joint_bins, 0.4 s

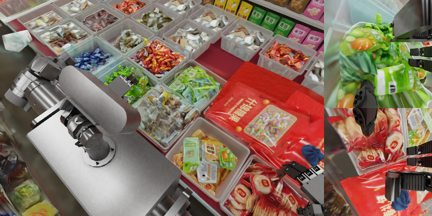R joints -88 34 -83 91 130 -72 89, 400 -477 250, -2 0 -100, -80 -60 2, 103, tips -59 -38 150, -92 -154 147, -69 -176 144, -6 -90 65. L joints -114 -46 10 108 71 -93 89, 361 435 92, 13 21 -97, 87 45 21, 118, tips -60 52 145, -89 183 128, -68 210 123, -11 105 32. Camera -22 -199 1009, 40 37 -84, 67 -74 0

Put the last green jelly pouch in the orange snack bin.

128 128 128 128 128 128 128 215 128 128 128 128 128 128 128 128 128 128 128 128 121 133 126 135 113 137 130 244 128 128 128 129 127 128 128 128 128 128 128 128
